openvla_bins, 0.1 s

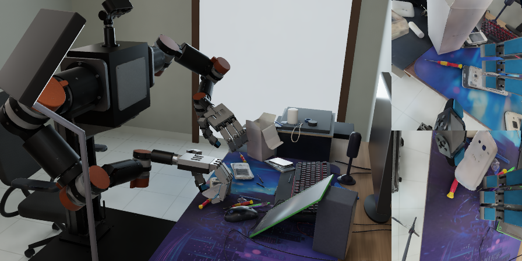R 54 226 1444, 2 97 23, -65 -16 74, 49, tips -99 -57 141, -111 -128 142, -78 -135 135, -52 -151 133. L 130 67 1751, 37 76 53, 76 8 -65, 57, tips -101 59 139, -109 131 141, -82 147 140, -51 156 134. Camera 754, 0 -94 -34

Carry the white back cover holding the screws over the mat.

124 129 124 128 134 129 87 128 128 128 128 128 128 128 128 128 128 128 128 128 128 128 128 128 128 102 128 128 128 128 128 128 128 128 128 128 128 128
